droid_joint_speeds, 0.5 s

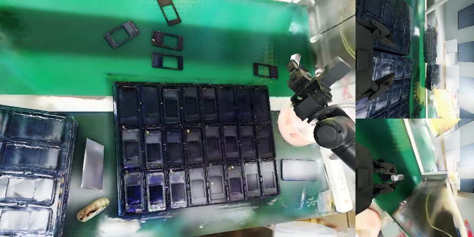R joints 35 -68 -9 -97 -94 -7 -44, 387 -695 114, 52 -63 -57, -77 -64 1, 22. L joints -6 20 33 -116 -25 56 -77, 482 448 219, 76 -30 -58, -37 -93 -1, 92. Camera 341 80 845, 3 -37 -93, -37 -87 33

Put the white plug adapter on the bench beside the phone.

[0.29, 0.04, -0.20, -0.22, 0.01, -0.11, -0.15, 0.95, 0.00, 0.00, 0.00, 0.00, 0.00, 0.00, 0.00, 0.00]
